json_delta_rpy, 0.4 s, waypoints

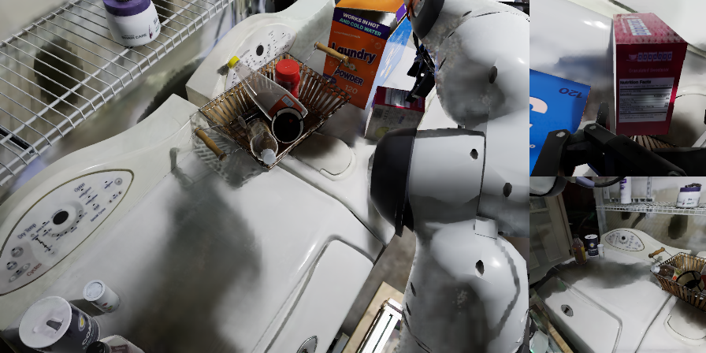R 308 -591 186, 19 6 -98, -40 92 -2, 83. Camera 175 163 790, 34 -46 -82, -79 -61 1

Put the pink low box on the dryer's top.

{"arm": {"position": {"x": 8.4, "y": -0.2, "z": -74.1}, "rotation": {"roll": -1.0, "pitch": 6.0, "yaw": -1.6}}}
